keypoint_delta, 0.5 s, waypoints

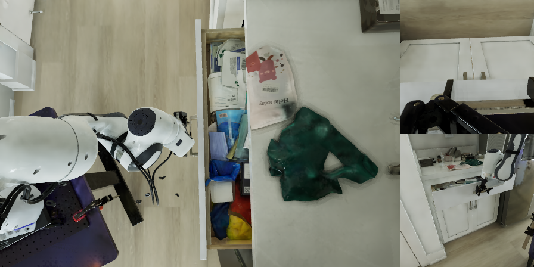R -51 948 97, 27 96 0, -1 0 100, 87. Camera 765, -1 99 11, 100 1 0

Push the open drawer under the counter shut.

R630501504549482502545483502
